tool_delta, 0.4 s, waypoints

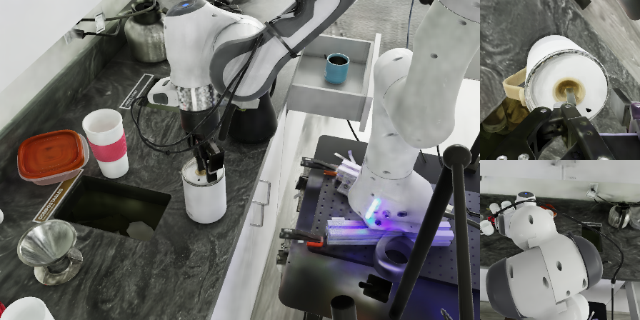R -69 683 656, 6 99 -14, 50 -15 -85, 42. Camera 830, 0 70 71, 100 0 0

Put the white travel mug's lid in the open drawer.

R502500507500501500499
